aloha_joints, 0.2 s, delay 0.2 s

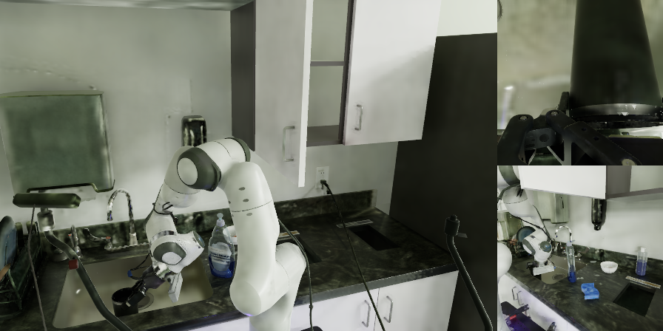R joints 30 18 0 -138 116 144 -147, 437 340 0, 22 73 -65, -93 35 8, 87. Camera -717 366 818, 88 -38 -29, -39 -92 0
[0.526, 0.316, 0.002, -2.411, 2.026, 2.522, -2.564, 1.00]

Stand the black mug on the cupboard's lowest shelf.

[0.539, 0.368, 0.003, -2.368, 2.043, 2.545, -2.580, 1.00]
